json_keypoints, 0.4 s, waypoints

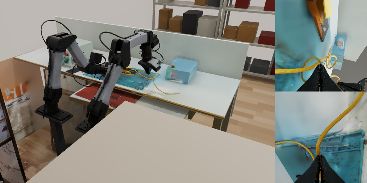R 490 -170 131, 16 0 -99, -97 19 -16, 4. L 466 37 94, 82 -45 -36, 32 -16 93, 2. Camera -669 -777 724, 75 44 -49, 51 -86 0
{"right": {"points": [470.5, -169.8, 249.5, 501.3, -172.3, 133.0, 478.5, -167.7, 129.2]}, "left": {"points": [368.3, 90.4, 137.3, 470.1, 35.1, 104.1, 462.9, 38.7, 83.4]}}

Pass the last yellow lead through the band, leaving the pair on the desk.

{"right": {"points": [478.4, -165.2, 221.7, 500.9, -167.4, 103.4, 481.4, -163.4, 101.3]}, "left": {"points": [368.2, 90.4, 137.3, 469.6, 35.2, 103.1, 463.2, 38.5, 84.5]}}
